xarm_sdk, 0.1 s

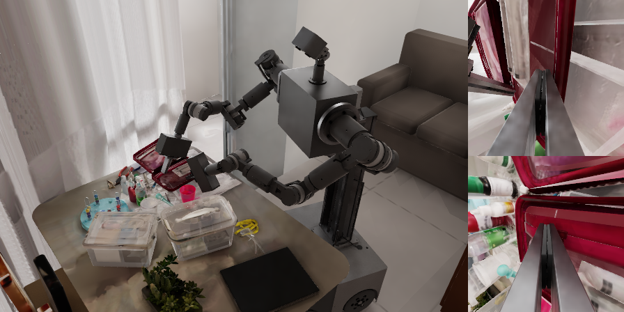R 588 -222 59, 48 23 -85, -76 -36 -53, 0. L 495 -145 52, 34 -72 -60, -26 54 -80, 0. Camera 795 1238 1120, -28 -77 -56, -94 34 0
right.set_servo_cartesian([587.6, -221.9, 59.0, -147.7, -0.2, -64.6])
right.set_gripper_position(0)
left.set_servo_cartesian([495.0, -145.3, 51.7, -127.2, -0.1, -154.3])
left.set_gripper_position(0)

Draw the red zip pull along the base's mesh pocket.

right.set_servo_cartesian([560.0, -236.4, 57.0, -148.0, 0.2, -64.6])
left.set_servo_cartesian([494.5, -144.6, 49.7, -128.6, -0.6, -153.7])
